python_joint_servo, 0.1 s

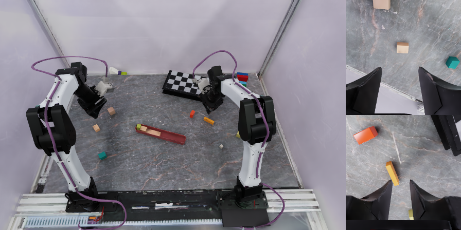R joints 11 116 91 -47 -6 -27, 419 -217 72, 28 18 -94, 62 -78 4, 30. L joints 6 110 96 -68 11 56, 376 341 129, 16 -19 -97, -77 -64 -1, 59. Camera -189 -17 906, 57 -1 -82, -2 -100 0
right.servo_j([0.197, 2.017, 1.582, -0.816, -0.110, -0.465])
right.gripper.move(0.030)
left.servo_j([0.102, 1.913, 1.674, -1.183, 0.194, 0.971])
left.gripper.move(0.059)

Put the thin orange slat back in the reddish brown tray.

right.servo_j([0.241, 2.118, 1.742, -1.080, -0.069, -0.648])
